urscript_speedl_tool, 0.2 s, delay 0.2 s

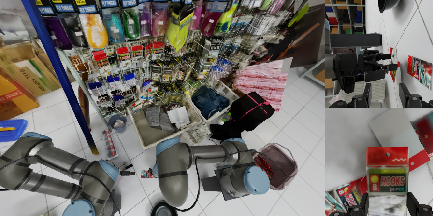R 49 1202 98, 1 100 -2, 92 -1 -39, 59. L -136 1135 98, 98 17 -1, -17 98 0, 44. Camera 1250, 7 84 54, 100 -8 0

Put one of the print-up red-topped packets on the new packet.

speedl(in_tool([-0.045, -0.068, 0.016, 0.02, -0.01, 0.98]), a=5) # right
rq_move(113) # right
speedl(in_tool([0.000, 0.000, 0.000, 0.00, 0.00, 0.00]), a=5) # left
rq_move(128) # left
